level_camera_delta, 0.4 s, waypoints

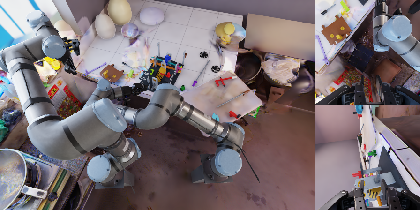R -100 977 647, 94 17 31, -21 97 9, 40. L -467 718 592, 0 100 0, 30 0 -95, 28. Camera 1068, -2 89 47, 100 2 0

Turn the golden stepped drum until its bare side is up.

R499519506499495494501 L500500500500500500499
